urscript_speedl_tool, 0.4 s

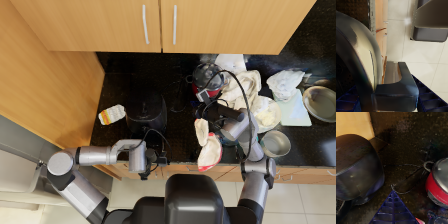R 110 837 468, -56 51 66, 76 0 65, 0. L -117 1037 189, 7 100 1, 4 0 -100, 70. Camera 1122, -1 90 44, 100 1 0

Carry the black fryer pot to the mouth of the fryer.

speedl(in_tool([0.019, -0.040, 0.032, 0.09, 0.00, -0.05]), a=5) # right
rq_move(255) # right
speedl(in_tool([0.001, -0.048, -0.001, 0.00, 0.00, 0.00]), a=5) # left
rq_move(185) # left
